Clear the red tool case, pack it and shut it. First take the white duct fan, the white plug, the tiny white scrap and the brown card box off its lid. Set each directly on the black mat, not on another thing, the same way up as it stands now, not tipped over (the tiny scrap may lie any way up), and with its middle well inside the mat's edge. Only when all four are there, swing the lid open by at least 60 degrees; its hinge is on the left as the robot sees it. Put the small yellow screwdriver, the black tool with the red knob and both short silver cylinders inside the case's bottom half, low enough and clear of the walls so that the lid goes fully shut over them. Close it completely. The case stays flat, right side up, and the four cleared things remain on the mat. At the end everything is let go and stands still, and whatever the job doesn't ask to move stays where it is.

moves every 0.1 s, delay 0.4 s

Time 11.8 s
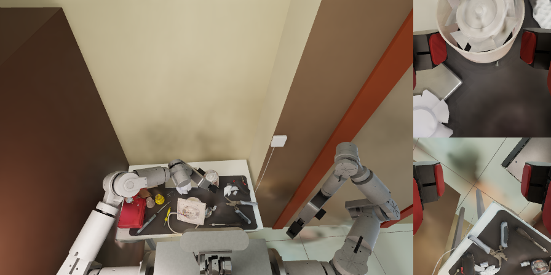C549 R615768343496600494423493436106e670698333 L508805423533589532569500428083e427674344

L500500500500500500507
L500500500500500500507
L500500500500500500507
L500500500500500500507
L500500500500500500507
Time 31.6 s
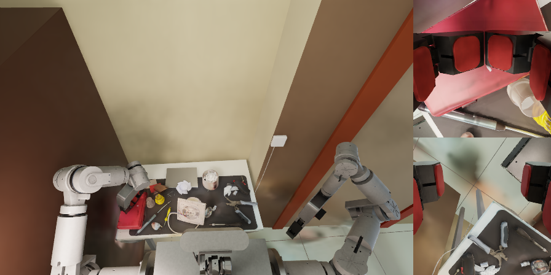C549 R615768343496600494423493436106e670698333 L400807387474596508549506587001e401654336

hold
L500502500
L500504500
L500503500
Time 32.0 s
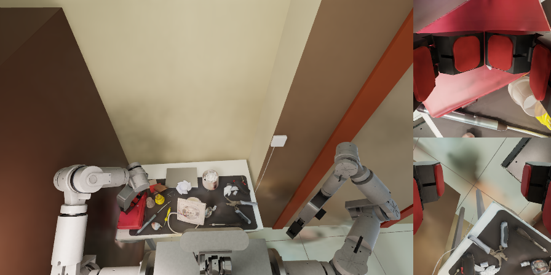C549 R615768343496600494423493436106e670698333 L400808387474596508551506586001e401654336

hold
hold
hold
L500499499
L500497499500499500499
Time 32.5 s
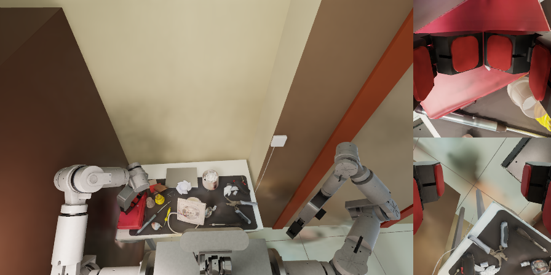C549 R615768343496600494423493436106e670698333 L400809387475596508551506586001e401654337

L503498496499494500499
L506500492499489499499
L510500488499479497499
L514501485498471496499
L513501488499474497499e509505504
L510501490499480498499e509502502
L505501495499490499499
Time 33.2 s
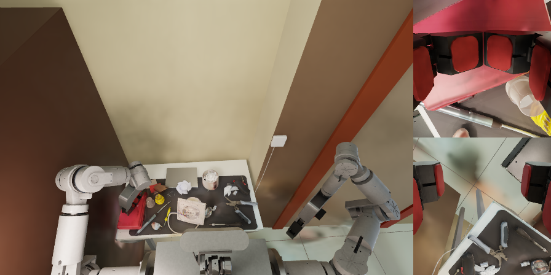C549 R615768343496600494423493436106e670698333 L401809385475597504539506592001e402655337

L502500498
L500500499
hold
hold
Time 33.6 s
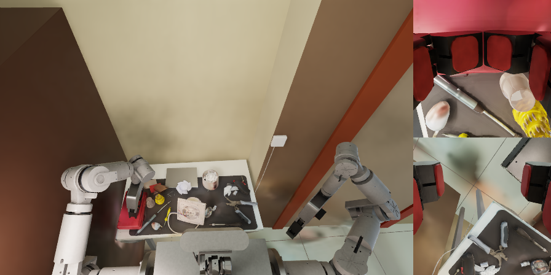C549 R615768343496600494423493436106e670698333 L406809381479598496508506600001e404657339

L500499500
L500497500
L496497503500507501499
L493497506501515501499
L489498511501524503499
L486498515502530504499
